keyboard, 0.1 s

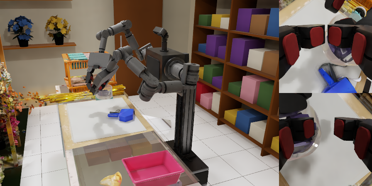R -342 634 1811, -17 87 -47, -94 0 34, 31. L -316 626 1753, -41 71 57, 62 -24 75, 2. Base. Head 0 50. Camera 832, 0 34 94, 100 0 0

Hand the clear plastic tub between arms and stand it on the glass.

R> a1 r4 w1 z38 L> r1 x2
